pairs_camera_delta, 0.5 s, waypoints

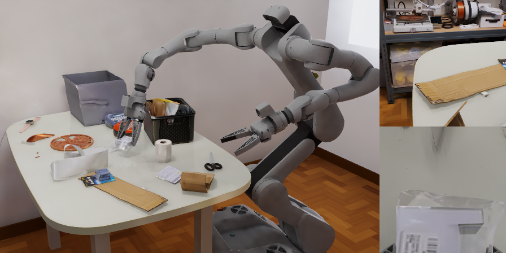R -292 70 2072, -24 97 -10, -86 -17 47, 73. L 153 75 1704, -88 45 -17, -33 -33 88, 119. Camera 841, 0 -94 -34

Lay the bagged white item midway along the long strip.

R: position x=+4 y=-39 z=-88 rotation rx=-2.7 ry=-1.5 rz=+1.0 grip=-19 | L: grip=+1
